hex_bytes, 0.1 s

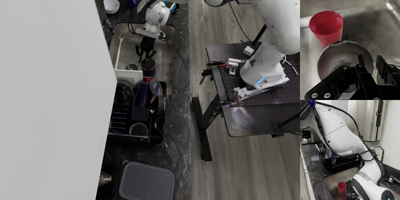R -49 970 762, -28 63 -72, -93 1 37, 26. Camera 926, 0 89 46, 100 0 0

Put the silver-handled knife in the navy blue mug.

8DE7D878B8107D57DA7E8
